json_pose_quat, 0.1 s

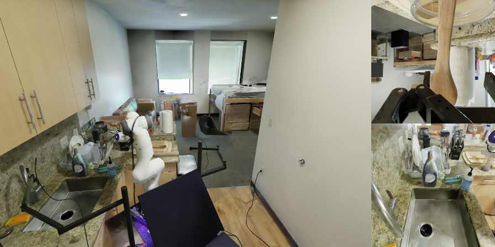R 599 -291 398, 26 -89 -38, 96 28 1, 72. Camera -927 480 1156, 70 -62 -34, -66 -75 0
{"arm": {"position": [0.599, -0.291, 0.398], "rotation": [0.448, 0.501, 0.663, -0.329], "gripper": 0.072}}

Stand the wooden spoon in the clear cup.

{"arm": {"position": [0.578, -0.255, 0.456], "rotation": [0.437, 0.507, 0.662, -0.338], "gripper": 0.081}}
